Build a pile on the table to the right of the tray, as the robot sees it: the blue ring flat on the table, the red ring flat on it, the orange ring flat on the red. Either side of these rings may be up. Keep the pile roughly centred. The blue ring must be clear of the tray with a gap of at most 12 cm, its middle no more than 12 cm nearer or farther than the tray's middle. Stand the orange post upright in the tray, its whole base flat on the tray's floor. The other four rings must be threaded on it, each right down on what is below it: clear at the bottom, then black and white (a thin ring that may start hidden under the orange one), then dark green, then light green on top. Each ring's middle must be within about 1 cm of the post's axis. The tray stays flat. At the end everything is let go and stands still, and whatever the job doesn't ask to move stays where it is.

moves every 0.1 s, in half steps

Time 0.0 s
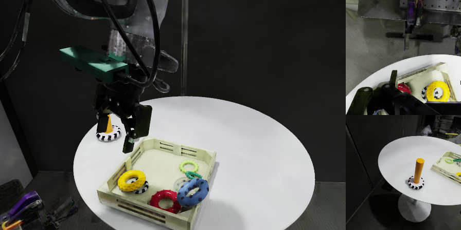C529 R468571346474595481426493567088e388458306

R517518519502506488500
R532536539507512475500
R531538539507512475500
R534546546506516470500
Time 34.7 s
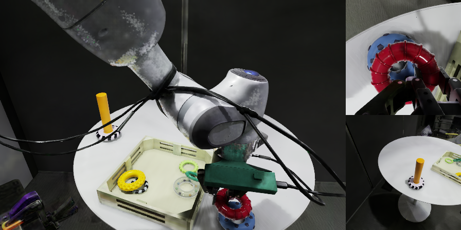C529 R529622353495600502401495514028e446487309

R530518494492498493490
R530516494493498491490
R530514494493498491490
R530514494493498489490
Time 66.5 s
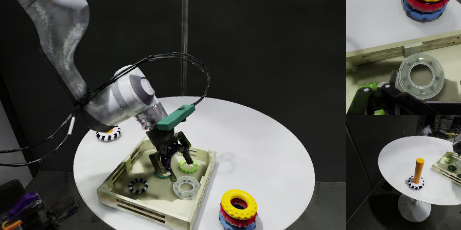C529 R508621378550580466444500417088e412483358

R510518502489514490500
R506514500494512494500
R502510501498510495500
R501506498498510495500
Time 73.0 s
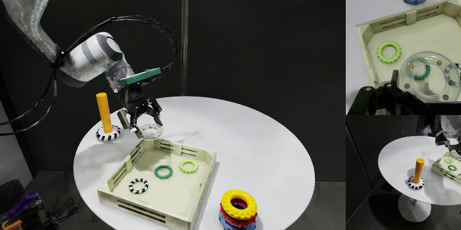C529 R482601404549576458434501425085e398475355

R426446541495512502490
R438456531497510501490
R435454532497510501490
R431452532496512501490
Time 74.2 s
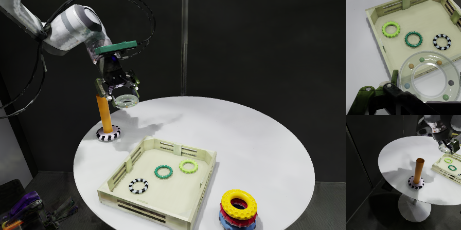C529 R460584425545577455429501430085e391475357

R425466547494514500490
R436474536494512500490
R432476541493512502490
R429476544493512502490
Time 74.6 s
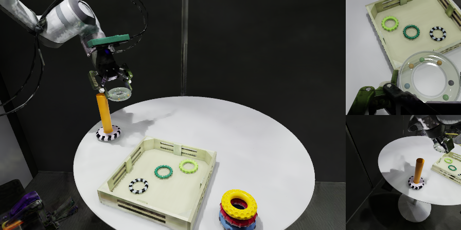C529 R453580432544577454427501432085e389478360

R421474552493512502490
R434478542494510500490
R430484545494510500490
R426490545494512500490
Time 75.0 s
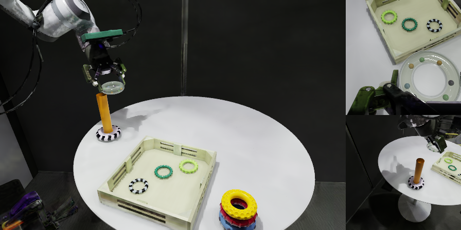C529 R445578440543577453425501434085e388482364

R423492549493512502490
R429494542493510502490
R438502537493510502490
R445510529494510500490
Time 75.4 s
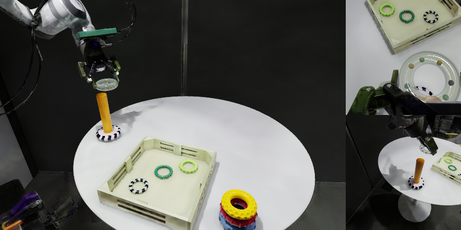C529 R438578447542577452424501435085e386487369

R449512522494510500490
R453512517494508500490
R455508511493508502490
R459504508493508502490
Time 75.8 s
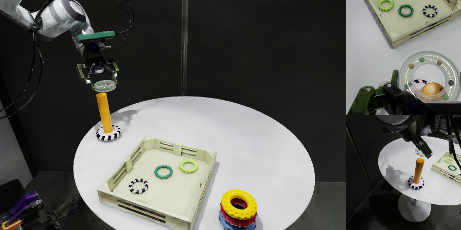C529 R436581451541577451423501437085e386491373

R459502507495508502490
R459500507496506501490
R457500506496506501490
R460500500494506500490
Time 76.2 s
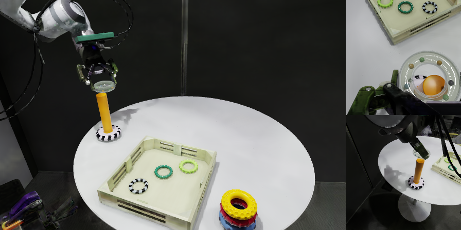C529 R434582453541577451422501437085e385494374

R463496497493506502490
R466496494493506502490
R469494493495506502490
R469492491495506502490
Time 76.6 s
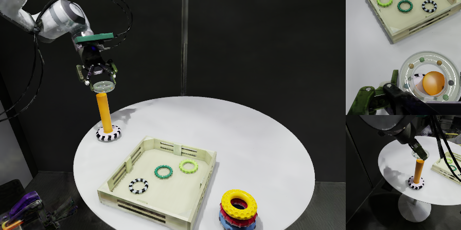C529 R433583454541577450422501437085e385495375

R470492489495506502490
R470490489495506502490
R476492491
R482494496
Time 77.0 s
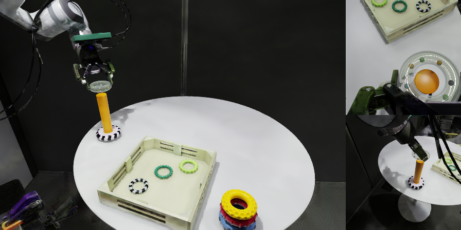C529 R430582453539576448421499439085e385495376

R492498497
hold
R505502498
R505500498
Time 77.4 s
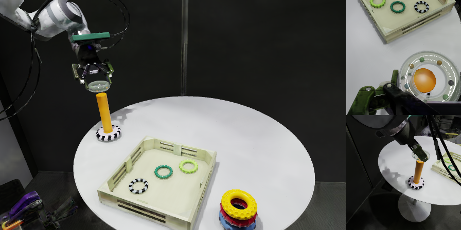C529 R429582452539576448420499440085e384496376

hold
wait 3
R501514498
R505530493
R505536493
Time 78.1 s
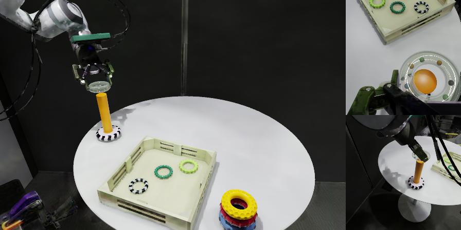C529 R430583452539575447420499440085e384496376

R506542496
R505544498
R504544499
R504564499
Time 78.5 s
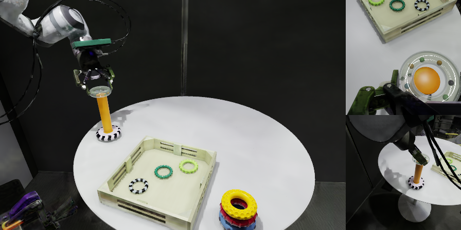C529 R430588452539575446420498440085e384498377

R504584499
R505600498
R503586497
R503588497
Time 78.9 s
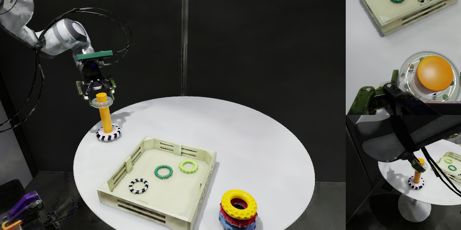C529 R430600451540575446420499439085e384502379

R503590499
R502598501
R502580501
R500578500
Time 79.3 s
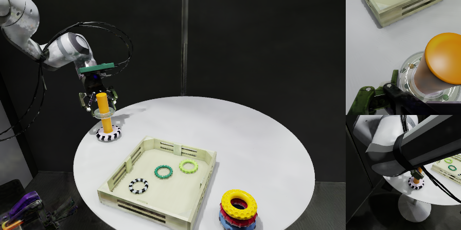C529 R430611451540574446420499439085e384507382

R499570502
R499564504
R499560504
R498552506
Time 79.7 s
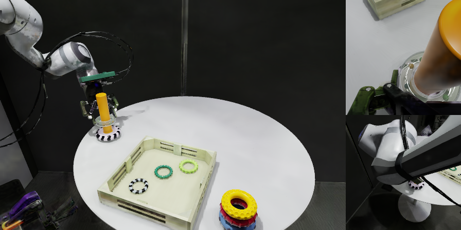C529 R430619450540574446421499439085e384511383

R500544506
R499538508
R499532508
R499530508
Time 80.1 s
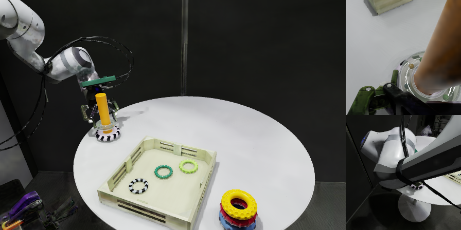C529 R430624450540574446421499439085e385513384

R499530508
R501530509
R501526509505500504514
R501524509
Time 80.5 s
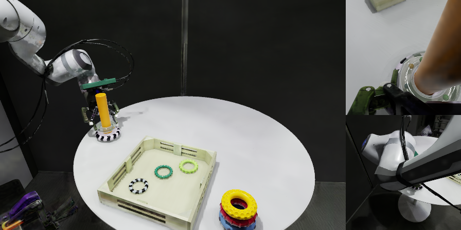C529 R430626450540574446421499439086e385514385

R499518508
R498516510
R498514510
R499514508
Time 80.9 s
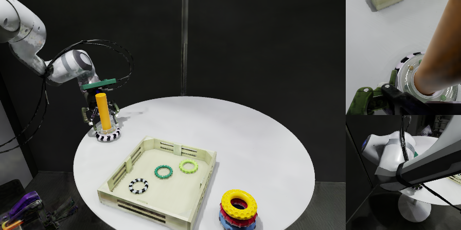C529 R430626450540574447421499439088e385515385

R500514506
R500514506
R501512504
R501508503
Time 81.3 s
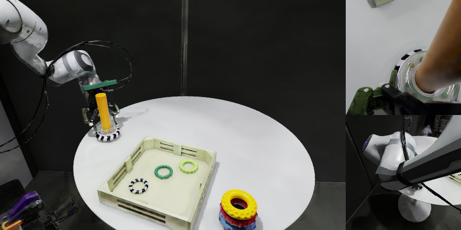C529 R430628451539576448420499440088e386515385

R501504503
hold
hold
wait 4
R484464522
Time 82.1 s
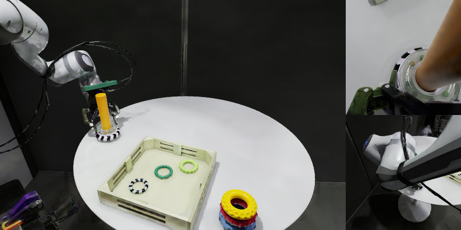C529 R430628452538577448420499440088e386515385

R467430545
R449394564
R439374576
R447360559
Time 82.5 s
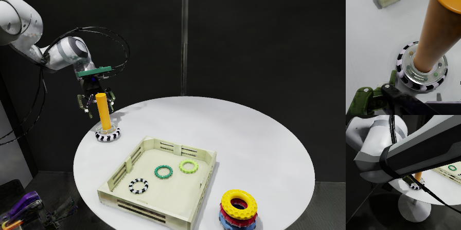C529 R424613461539577449420501440088e385515385

R461356543
R490360503493498502500
R515360469493498502500
R541372428493498502500
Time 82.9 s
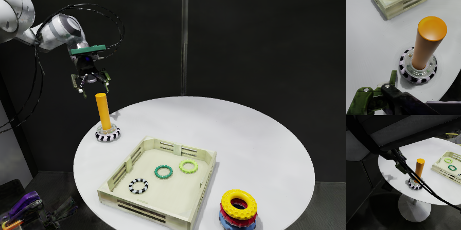C529 R422594464539577450420502441088e384512384

R559376396493496502500
R562410376492496504500
R558442370494494506500
R553470372494494506500
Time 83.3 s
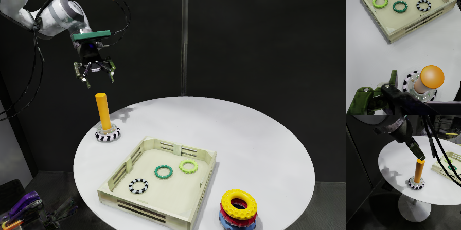C529 R432581453539576448419502442088e386497376

R537488392494494504500
R534502395496500505500
R535512398497508503500
R537514405497512503500
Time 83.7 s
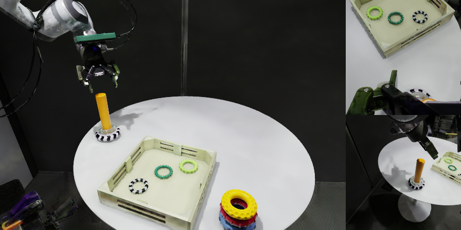C529 R438581442537575446417500444088e388488370

R539520405499526502500
R538524407501538503500
R533532408503548503500
R530538411504554506500
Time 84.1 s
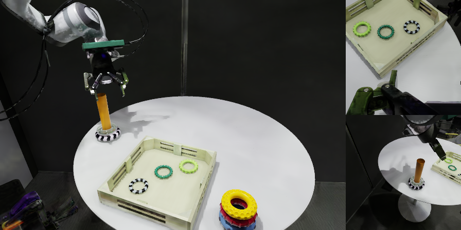C529 R445585430528574439409501459088e392486368

R528540412504558506500
R526542416502560505500
R525544420503560503500
R526548422501558503500
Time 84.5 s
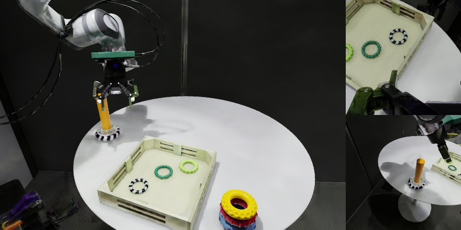C529 R452591419509576435401501487088e398487367

R524548422501558503500
R525548424501560503500
R525548426503560503500
R526548429503560503500
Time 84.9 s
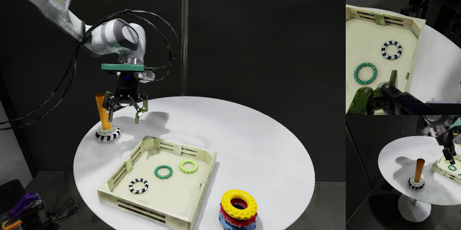C529 R458598408490575435401501516088e405488367

R526548429503560503500
R525548430503560503500
R525548430504560501500
R525548432502560501500
